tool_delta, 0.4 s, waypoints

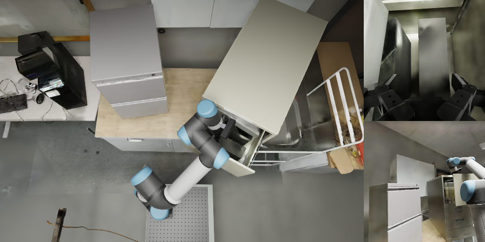R 202 1065 262, 37 91 -16, -51 5 -86, 85. Camera 1720, 0 95 30, 100 0 0

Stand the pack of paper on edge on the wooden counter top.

R490519570495495496500
